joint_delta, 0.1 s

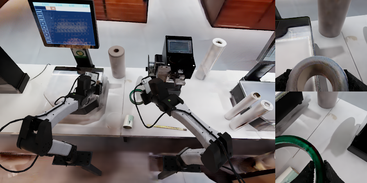R joints 37 77 67 -30 2 1, 323 -73 279, 63 43 -64, 57 -82 1, 14. L joints -15 81 49 -1 -5 -3, 413 216 214, 83 -14 -54, -17 -99 0, 60. Camera -153 -41 1000, 55 0 -83, 5 -100 3

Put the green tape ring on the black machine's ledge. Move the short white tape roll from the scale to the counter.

R466461559411475481487 L479518509525486492480
